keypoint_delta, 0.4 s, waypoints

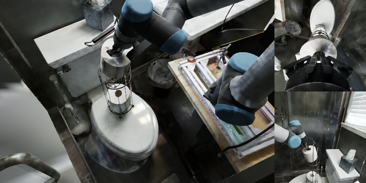R -77 572 559, -28 91 32, -70 3 -72, 7. Camera 1162, 0 84 55, 100 0 0

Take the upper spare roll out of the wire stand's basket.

R530504452544507514488510457
